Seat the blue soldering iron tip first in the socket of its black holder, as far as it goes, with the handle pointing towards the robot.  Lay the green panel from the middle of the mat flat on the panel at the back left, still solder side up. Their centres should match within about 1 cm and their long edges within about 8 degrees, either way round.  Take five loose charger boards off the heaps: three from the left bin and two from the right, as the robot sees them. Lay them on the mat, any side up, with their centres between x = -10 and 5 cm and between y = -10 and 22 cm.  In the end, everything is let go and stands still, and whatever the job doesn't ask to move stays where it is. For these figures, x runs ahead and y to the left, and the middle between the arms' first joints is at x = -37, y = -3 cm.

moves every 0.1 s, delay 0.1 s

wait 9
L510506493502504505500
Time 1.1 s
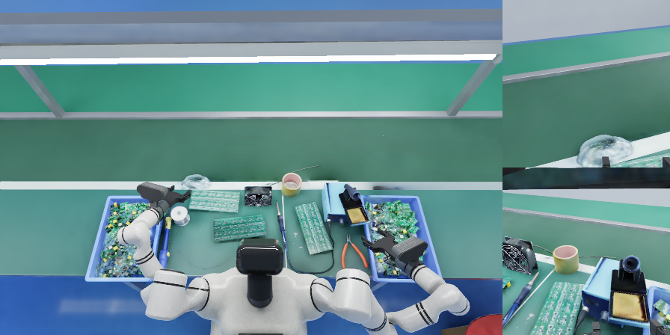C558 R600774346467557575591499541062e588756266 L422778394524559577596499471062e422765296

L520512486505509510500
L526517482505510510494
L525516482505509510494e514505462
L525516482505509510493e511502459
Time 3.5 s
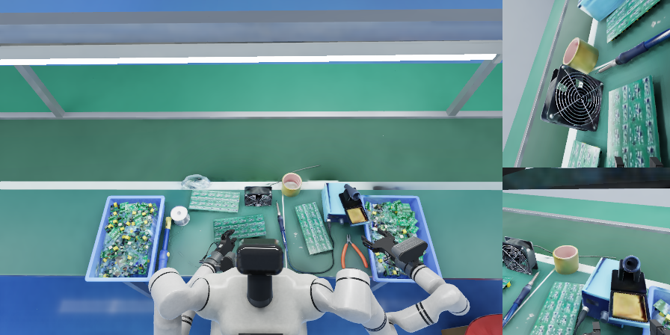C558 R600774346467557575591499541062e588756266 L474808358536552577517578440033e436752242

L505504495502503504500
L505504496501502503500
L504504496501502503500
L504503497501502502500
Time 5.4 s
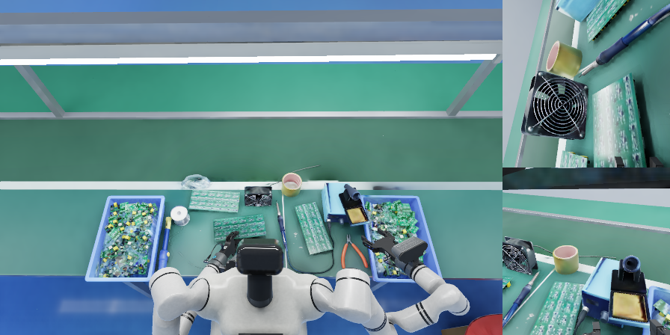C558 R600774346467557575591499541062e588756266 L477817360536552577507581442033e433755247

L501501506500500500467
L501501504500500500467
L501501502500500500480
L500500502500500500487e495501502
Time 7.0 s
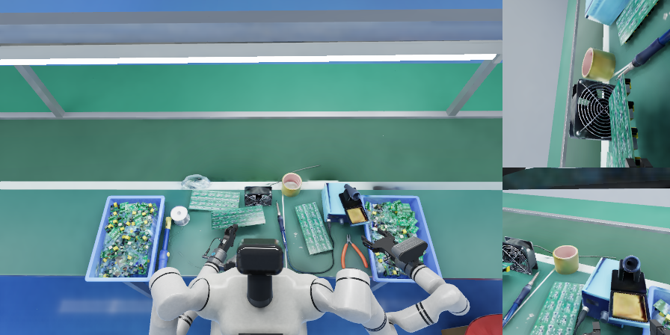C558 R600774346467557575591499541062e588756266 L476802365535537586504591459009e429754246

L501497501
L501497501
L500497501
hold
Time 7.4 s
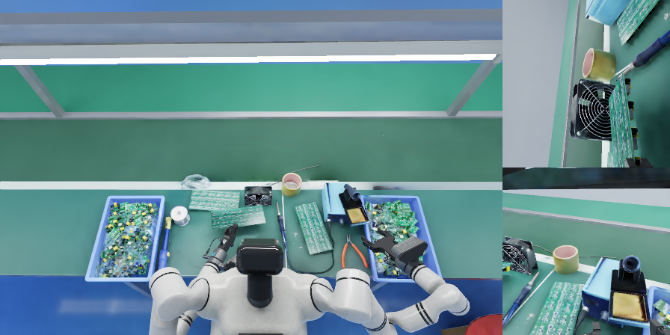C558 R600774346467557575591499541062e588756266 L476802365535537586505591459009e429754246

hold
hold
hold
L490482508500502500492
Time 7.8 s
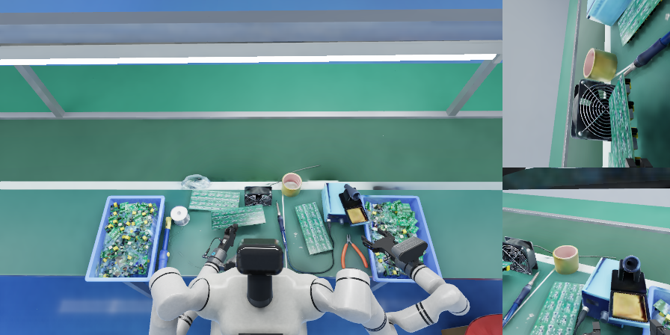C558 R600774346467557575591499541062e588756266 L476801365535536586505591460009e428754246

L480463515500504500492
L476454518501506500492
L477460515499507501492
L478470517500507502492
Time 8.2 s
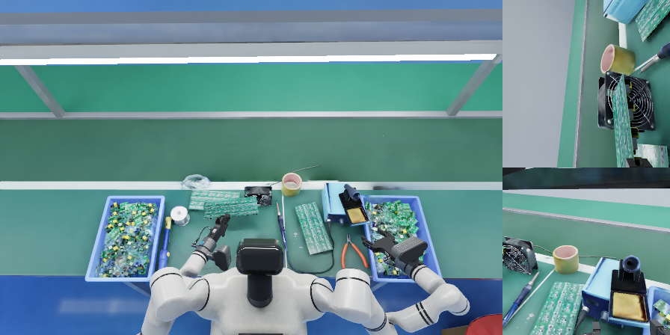C558 R600774346467557575591499541062e588756266 L467787371540536584503591459009e418752251

L480479518500506501492
L486492512499504501492
L485497514500504502492
L480501519500505501492
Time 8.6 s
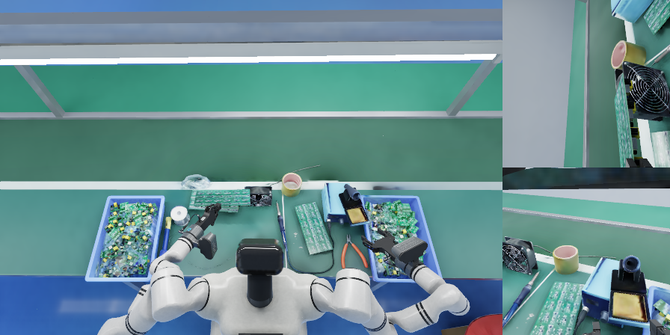C558 R600774346467557575591499541062e588756266 L460779378545536581500591459008e400747262

L475503524501505501492
L476506524500504502492
L476511524501503502492
L480514523501503501492
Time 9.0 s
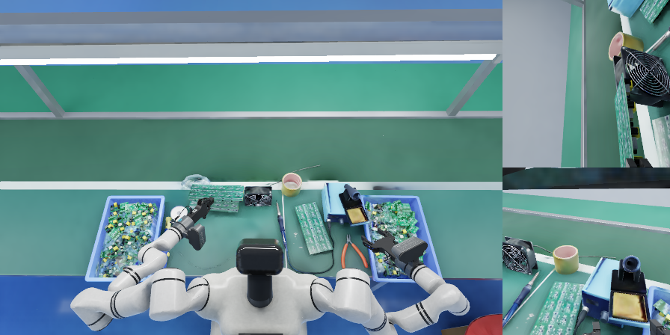C558 R600774346467557575591499541062e588756266 L452783386550537578498591458008e385733278

L482519520502502503492
L489519517503502502492
L497528507
L501528506
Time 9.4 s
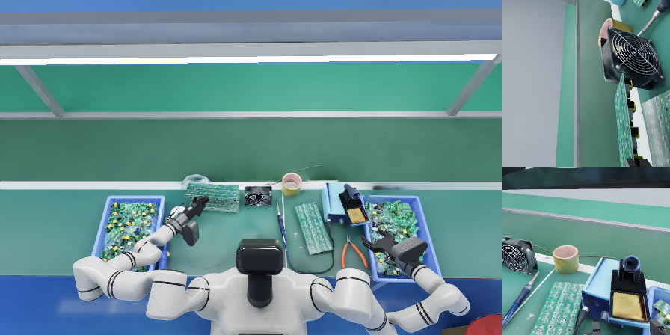C558 R600774346467557575591499541062e588756266 L446793392551538577495591458008e382726294

L504529503
L503531503
L503525502
L504519502
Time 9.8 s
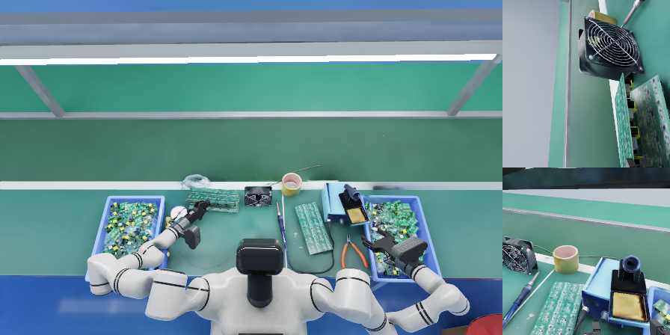C558 R600774346467557575591499541062e588756266 L446806393552538577495591459008e386733299

L503513500499501499514
L500511497496501500505
L498509497494500501507
L496506499494499501500
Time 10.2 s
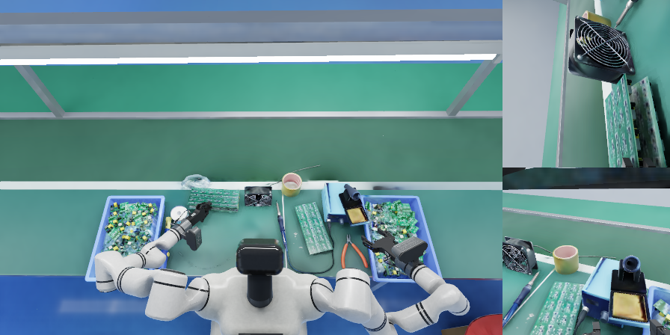C558 R600774346467557575591499541062e588756266 L447810393553539575495590456016e388735301

L496507499494499500500
L495508499494500500500
L491503494497500501500
L486497489
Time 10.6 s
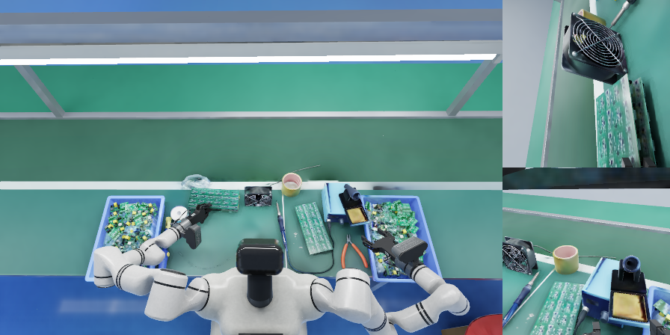C558 R600774346467557575591499541062e588756266 L446812392553545572496586449017e387732303

L486478486499499501510
L487460488499499501510
L486450492500499501514
L484453490499499502509e487457478
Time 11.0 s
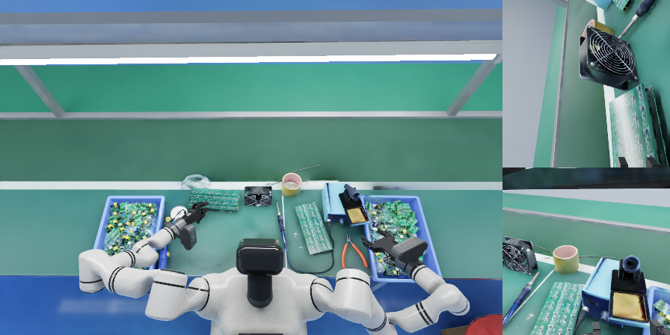C558 R600774346467557575591499541062e588756266 L444800387554544572497586450027e382723298

L488473495499499502505e493475485
L490497496499499503500
L494505498
L498502500
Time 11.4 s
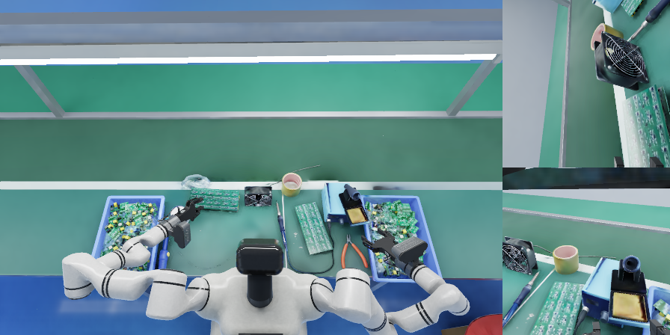C558 R600774346467557575591499541062e588756266 L441790385553545572496586449034e379714293

L497502500
L497502500
L498502500
L498502500
L499501500
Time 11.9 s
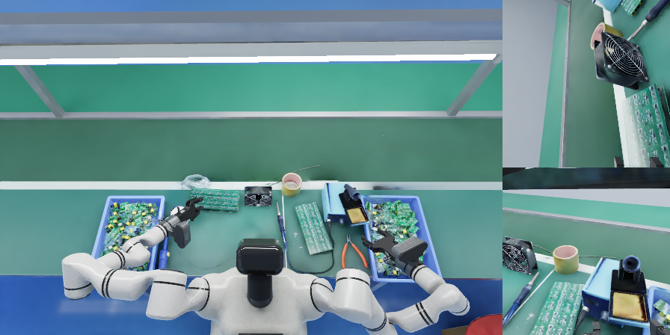C558 R600774346467557575591499541062e588756266 L440790385552546572495586449034e379714293

hold
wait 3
L489499491495495500500
L477498482490489499500
L469500477487486499500
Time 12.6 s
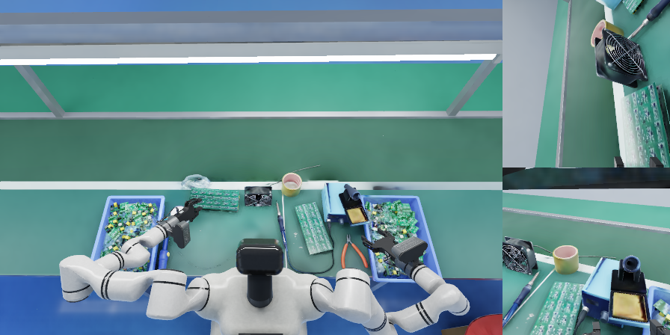C558 R600774346467557575591499541062e588756266 L438790383549548572499584445034e379712290

L468502476486486500500
L469501476487487500500
L469502475487487500500
L469502475486487500500
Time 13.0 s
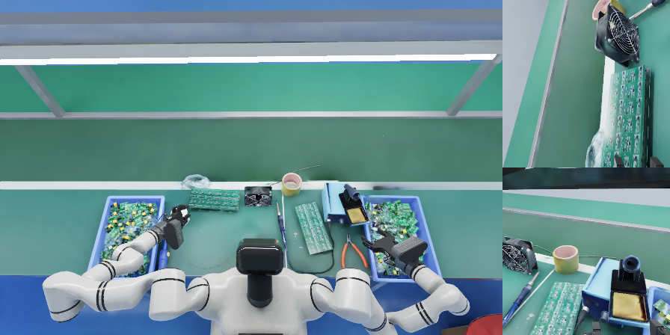C558 R600774346467557575591499541062e588756266 L426788375536561571512573432034e378705278

L470502474486486499500
L470500475487487500500
L471501475487487500500e505466497
L470499476487487500500
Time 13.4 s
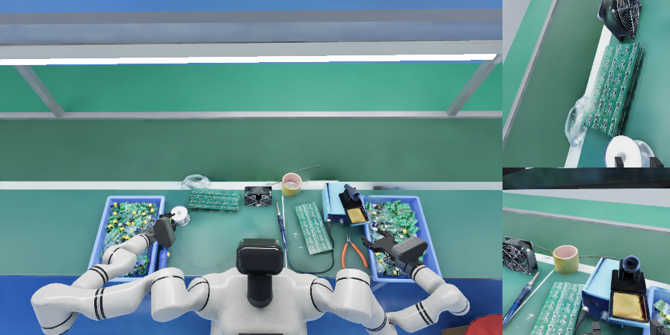C558 R600774346467557575591499541062e588756266 L415788365524573564528558424034e380697271

L470498478488489501500
L470497478487488500500
L469497478487487500500e510474502
L469497478487486500500e508482498
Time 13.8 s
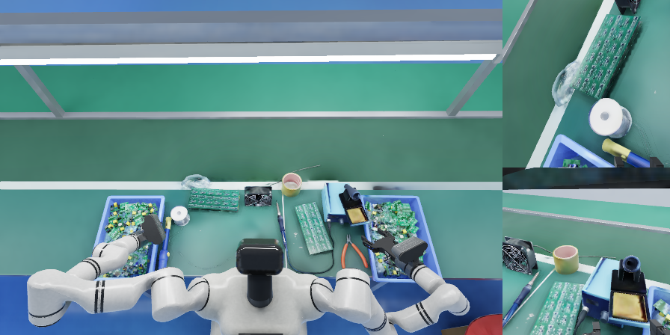C558 R600774346467557575591499541062e588756266 L403787357514583554542544421034e383681275

L470500474486486499500
L471498476487486499500
L471498476487486499500
L471498476487487500500
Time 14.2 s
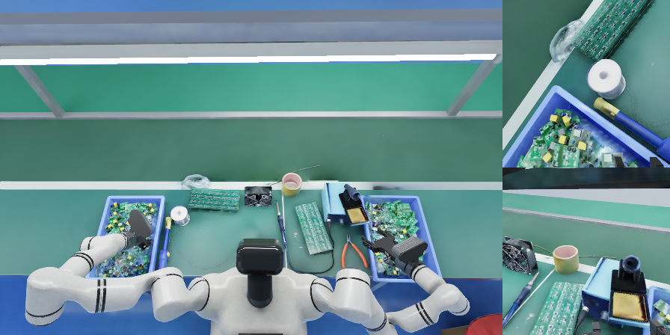C558 R600774346467557575591499541062e588756266 L391787347506592539558528424034e386675275

L472497478488487500500
L473496479488488499500
L473496479488488499500
L485498490493493500500
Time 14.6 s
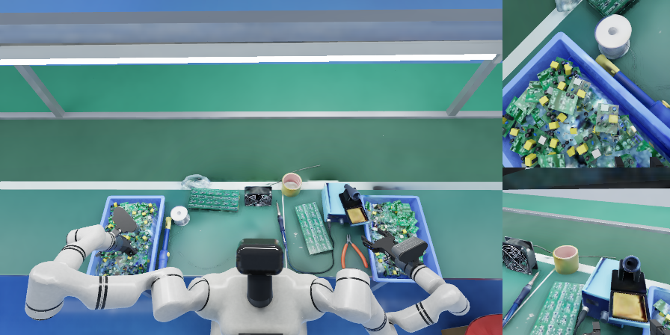C558 R600774346467557575591499541062e588756266 L379786337501598522573514433034e387673277

L488498492494494500500
L484497489493492499500
L483497489493492499500
L493499496497496500500
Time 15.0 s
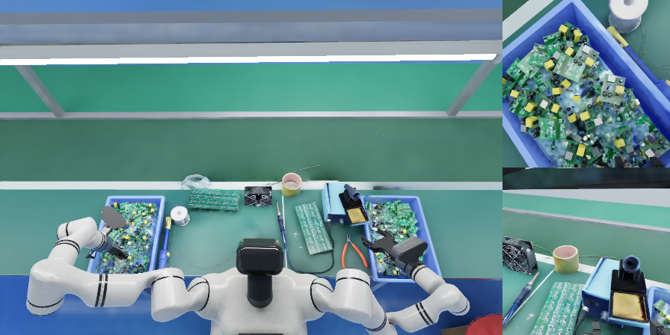C558 R600774346467557575591499541062e588756266 L372785332500599511580507440034e386674279

L495499497497497500500
L492499494496496500500
L491499495497497500500
L494499496497497500500
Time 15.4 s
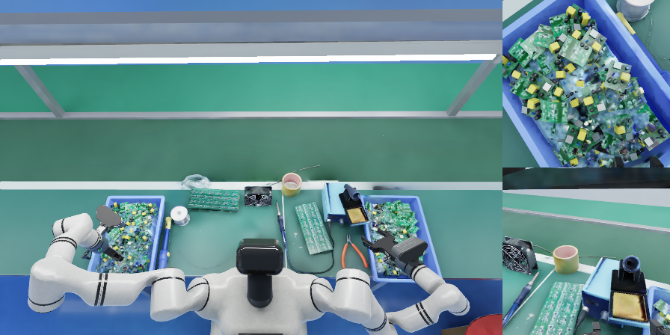C558 R600774346467557575591499541062e588756266 L369785329499600506583504445034e385676280

L494500496498497500500
L494499498498498500500
L495500497498498499500
L496499498498498499500
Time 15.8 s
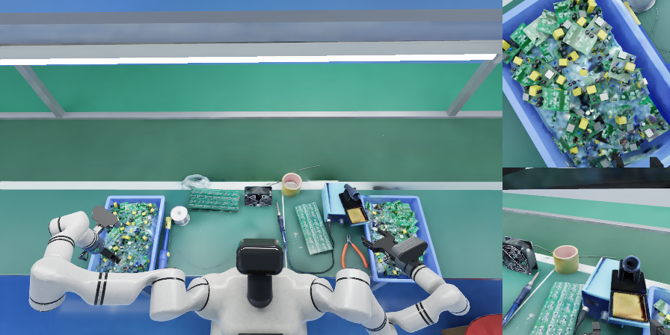C558 R600774346467557575591499541062e588756266 L367784327500600502585501448034e384678281

L496500497
hold
hold
hold
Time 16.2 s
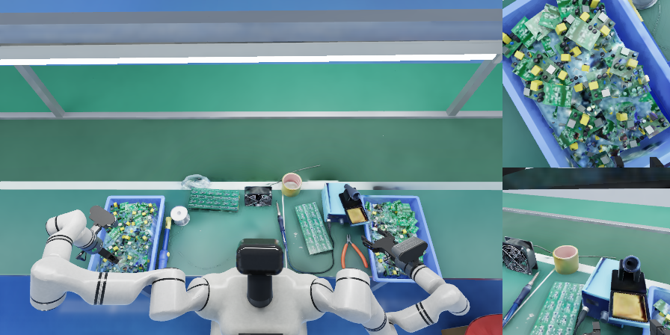C558 R600774346467557575591499541062e588756266 L366784326500600501586500449034e383680282

hold
L499504512500495501500
L498509524501490501500
L501509531503491500500
L502508524502492500500
L501507519501494500500
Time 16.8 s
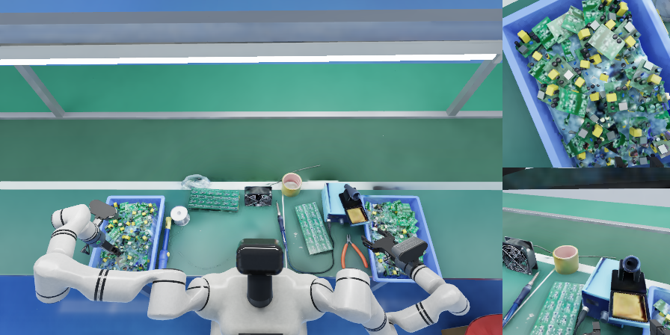C558 R600774346467557575591499541062e588756266 L365787334499600502592502461034e381685286

L501504512
L501503509501497500500
L500504508501496501500
L499504509501497500500
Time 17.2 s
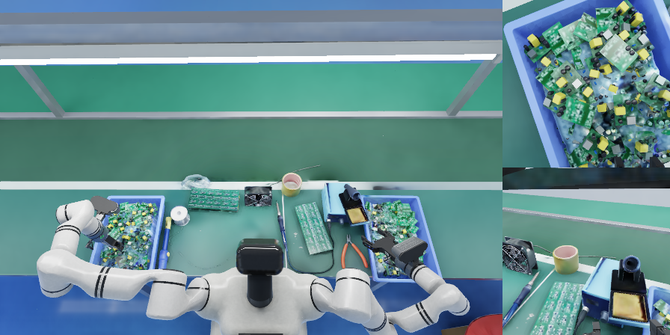C558 R600774346467557575591499541062e588756266 L365789339498600503594502467034e380688289

L500503509500498500500
L500502507500497500500
L501502508
L500502506501498500500
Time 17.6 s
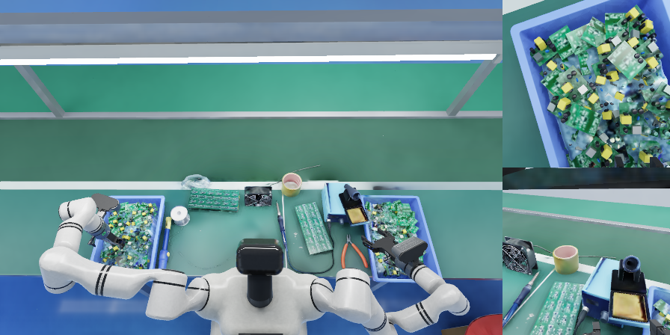C558 R600774346467557575591499541062e588756266 L365790342498600503596503471034e380690292

L501502506501498500500
L500501504
L500501502
hold
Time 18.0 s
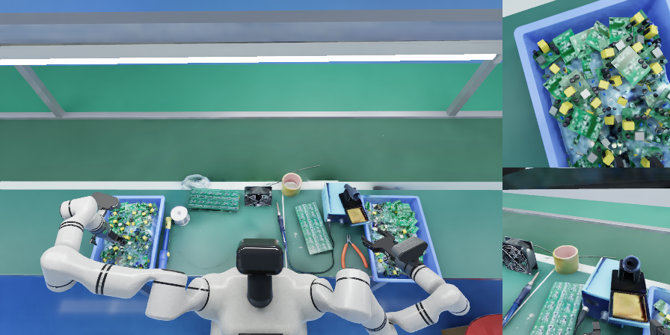C558 R600774346467557575591499541062e588756266 L365791344498600504596503473034e380691293

hold
L502507510
L504513517
L507513518
L505513513
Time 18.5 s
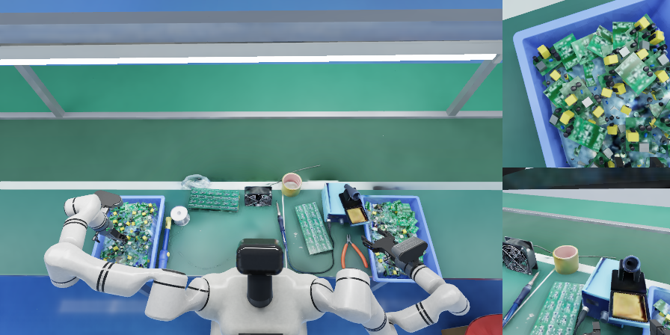C558 R600774346467557575591499541062e588756266 L365794348498600504596503473034e380695296

L503512509
L503511507
L503508506499500500500
L502506505
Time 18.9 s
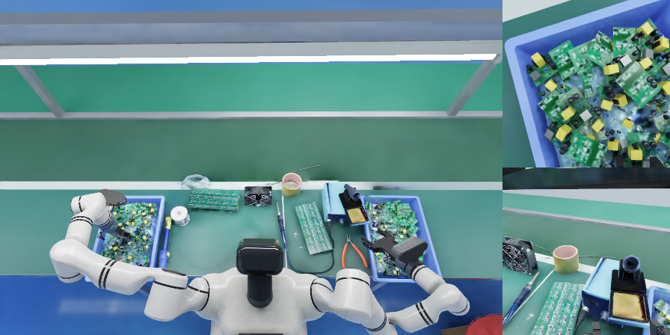C558 R600774346467557575591499541062e588756266 L366799351498600503596503473034e380699299

L502506504
L501507501
L500507501
L500506501
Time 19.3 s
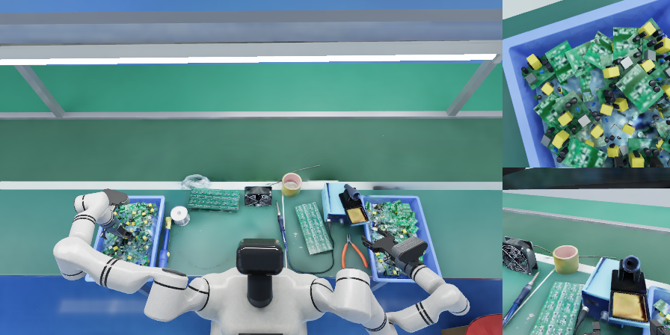C558 R600774346467557575591499541062e588756266 L367801352498600502596503473034e380701301

L500504501
L500502501501500500466
L500501501501500500466
L499500500500500500478
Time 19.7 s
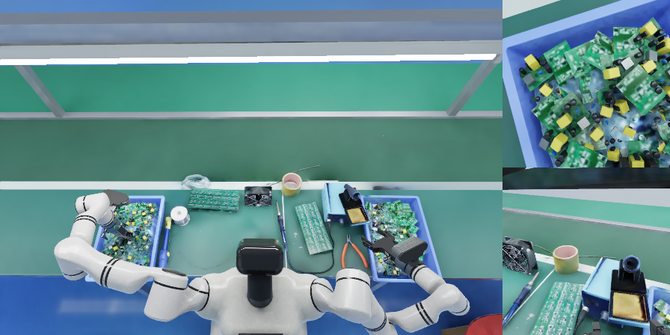C558 R600774346467557575591499541062e588756266 L367803352498600503596503473018e380702301

L500499500500500500486
L500500500500500500486
L500500500500500500486
hold
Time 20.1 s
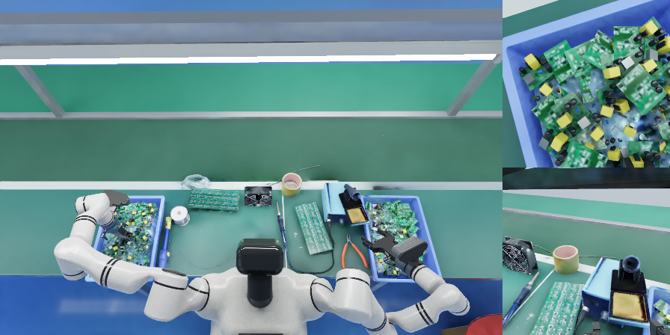C558 R600774346467557575591499541062e588756266 L367803352498600503596503473014e380701301

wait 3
L504483500
L507467500
L517472503
L527486503
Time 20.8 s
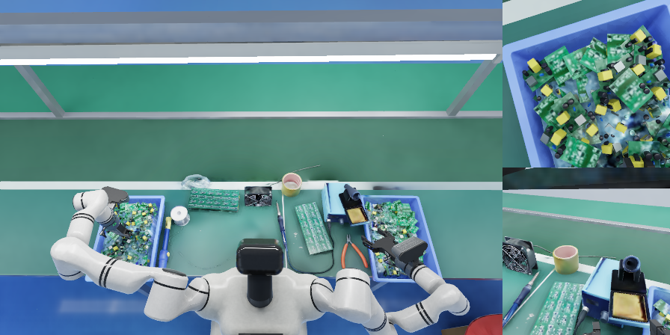C558 R600774346467557575591499541062e588756266 L369795352498600503596503473014e380697301

L533494503
L531495504
L532496504
L533496504
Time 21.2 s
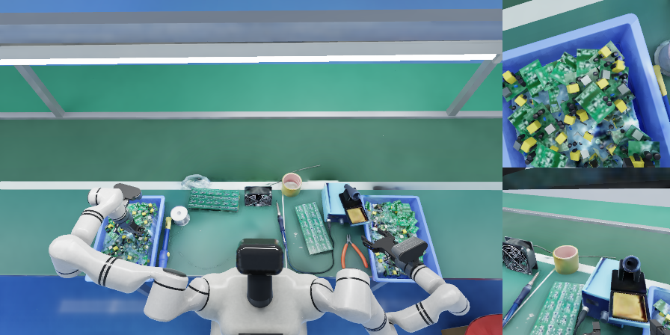C558 R600774346467557575591499541062e588756266 L383793353498600503597502474014e381694301

L533497504499501500490e502505509
L533497504e502508511
L535500503
L536500503
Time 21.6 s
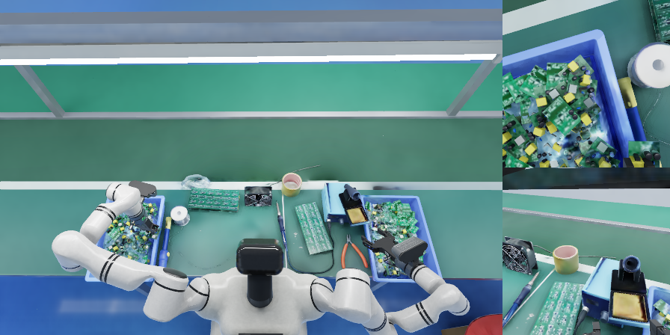C558 R600774346467557575591499541062e588756266 L396791355498600502597502474014e382695305

L535502503
L535504503500502499490
L535508503
L535510503
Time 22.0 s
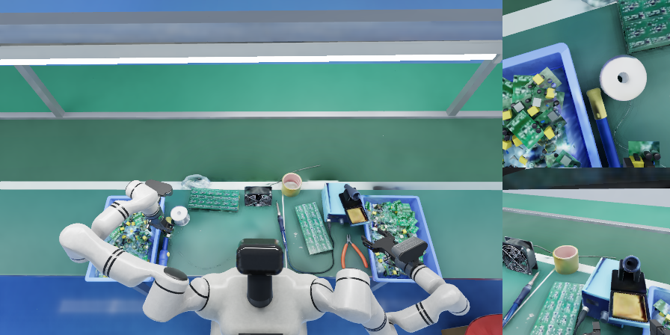C558 R600774346467557575591499541062e588756266 L410792356499600502597502474014e384697311

L535512503499502500490
L534513503
L535514503e512522521
L534514502e514523520
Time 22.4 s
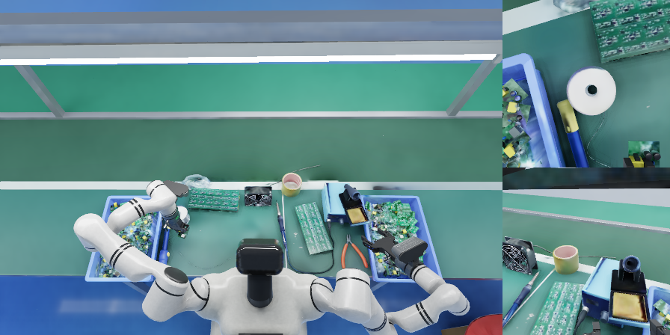C558 R600774346467557575591499541062e588756266 L423797357498600501597502474014e388703320

L535515501
L535514502499502499490
L535514502
L533514503
